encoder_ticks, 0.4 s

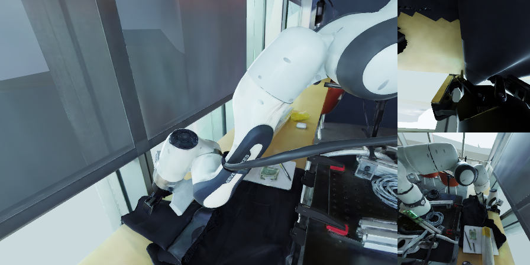R joints 25 77 -10 -67 -23 172 40, 780 256 23, 51 0 -86, -9 99 -6, 70. Camera 318 568 515, 56 -72 -41, -81 -58 -9
2331,2928,1930,1290,1792,4002,2507,70

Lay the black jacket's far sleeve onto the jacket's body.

2309,2959,1953,1337,1793,3999,2489,70
